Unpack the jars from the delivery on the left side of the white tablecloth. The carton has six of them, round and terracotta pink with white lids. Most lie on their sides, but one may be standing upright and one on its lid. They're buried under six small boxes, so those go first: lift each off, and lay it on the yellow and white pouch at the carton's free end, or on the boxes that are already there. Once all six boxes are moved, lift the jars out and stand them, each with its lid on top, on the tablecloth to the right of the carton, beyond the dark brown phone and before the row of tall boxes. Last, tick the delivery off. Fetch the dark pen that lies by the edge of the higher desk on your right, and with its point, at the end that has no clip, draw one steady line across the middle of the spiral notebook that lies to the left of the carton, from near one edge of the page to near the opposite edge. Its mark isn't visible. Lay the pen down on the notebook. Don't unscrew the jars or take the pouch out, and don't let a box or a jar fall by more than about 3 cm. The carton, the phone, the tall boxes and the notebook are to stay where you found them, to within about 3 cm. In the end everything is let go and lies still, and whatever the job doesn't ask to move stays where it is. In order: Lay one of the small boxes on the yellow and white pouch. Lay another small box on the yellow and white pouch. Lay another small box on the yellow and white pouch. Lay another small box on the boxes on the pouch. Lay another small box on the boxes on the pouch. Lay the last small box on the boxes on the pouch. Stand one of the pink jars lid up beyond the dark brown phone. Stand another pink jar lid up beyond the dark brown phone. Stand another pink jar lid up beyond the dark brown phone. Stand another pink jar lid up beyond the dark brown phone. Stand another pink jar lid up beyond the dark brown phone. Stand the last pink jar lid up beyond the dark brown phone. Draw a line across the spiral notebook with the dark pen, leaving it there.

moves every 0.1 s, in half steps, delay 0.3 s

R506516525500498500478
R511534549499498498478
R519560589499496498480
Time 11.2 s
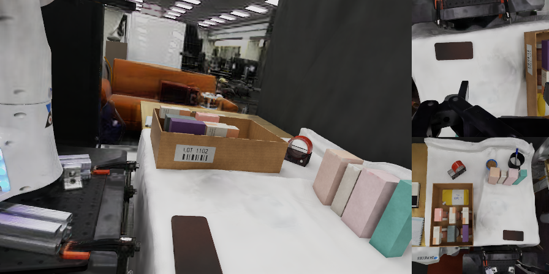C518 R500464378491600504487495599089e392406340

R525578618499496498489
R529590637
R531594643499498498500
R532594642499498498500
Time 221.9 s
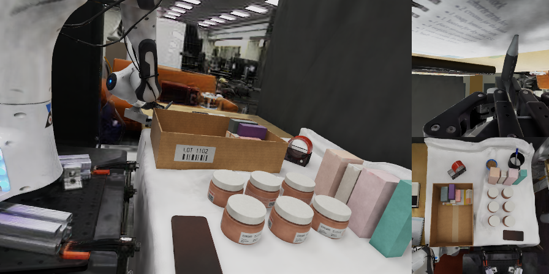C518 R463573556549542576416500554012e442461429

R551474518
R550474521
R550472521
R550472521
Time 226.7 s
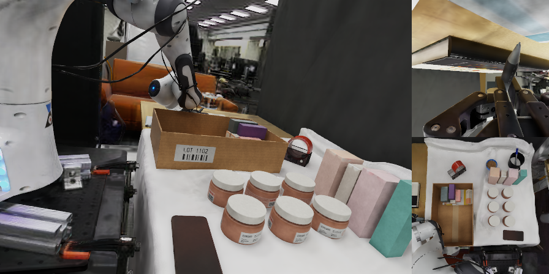C518 R503570561550541576417500555012e458474426

R444488462483536522490
R435510455481542526490
R429522452479544527490
R429524452480544529490
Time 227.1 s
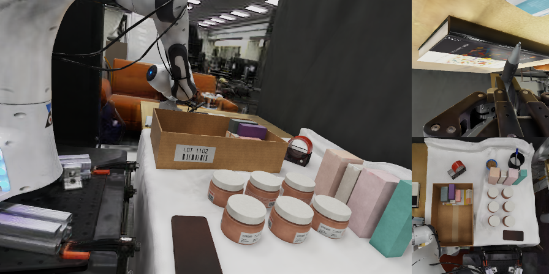C518 R501562560556548568424496565012e457466426

R433522454480544529490
R436520457480546529490
R438518460480546529490
R438516463483546529490
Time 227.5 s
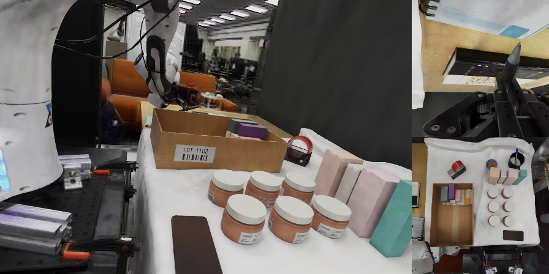C518 R490564554562562549442494581012e453461426

R439516469483546529490
R446520477486544527490
R451528485486542527490
R468550498492530521490
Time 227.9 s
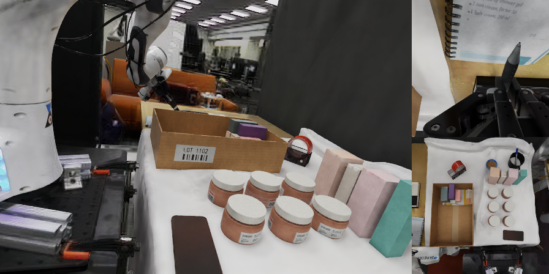C518 R479567545561575526465497593012e450460427

R486570508495520515490
R502580515499512510490
R508580516501508506490
R510570520503506505490
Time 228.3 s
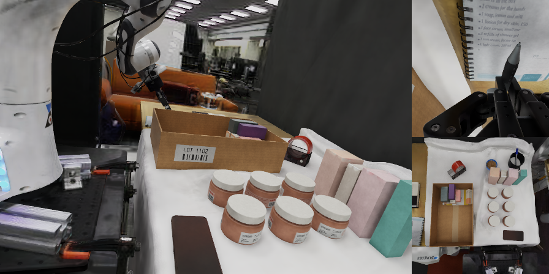C518 R471568540556582509482501598012e447462428

R509558523505506504490
R509538527507504503490
R510524529507504503490
R510514529505502501490
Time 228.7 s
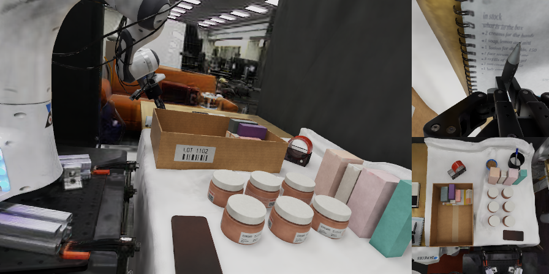C518 R470578539554584506485503599012e446469430

R509510527505502501490
R510510524
R509512523
R511510522
